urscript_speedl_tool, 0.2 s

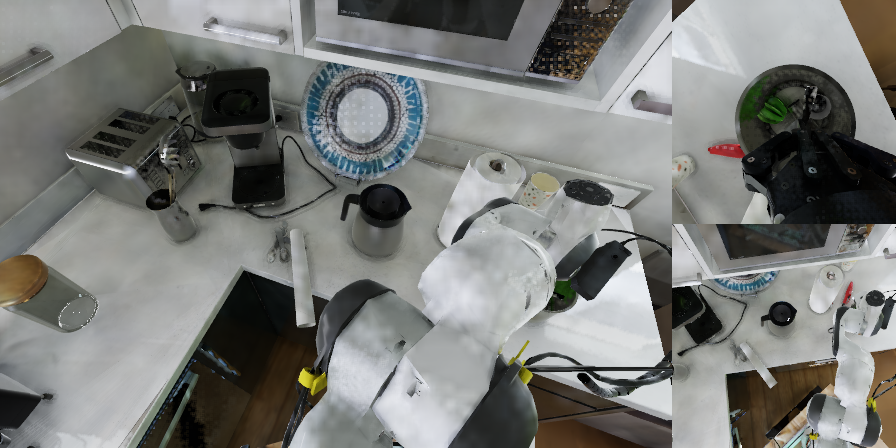R 500 716 334, 23 97 -4, -76 15 -63, 8. Camera 815, 0 81 59, 100 0 0

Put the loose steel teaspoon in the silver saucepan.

speedl(in_tool([-0.001, 0.002, 0.008, 0.00, 0.00, 0.00]), a=5)
rq_move(246)
